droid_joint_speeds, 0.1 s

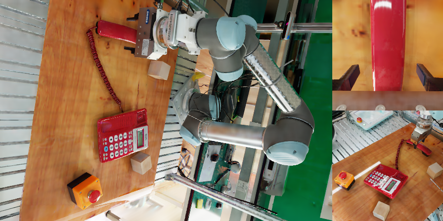R joints -33 -77 101 -114 -90 -38, 516 -204 42, 0 0 -100, 8 -100 0, 81. Camera 1078 -49 643, -81 9 -58, -58 -17 79

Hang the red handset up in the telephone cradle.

[0.00, 0.01, 0.01, -0.02, 0.00, 0.00, 0.24]
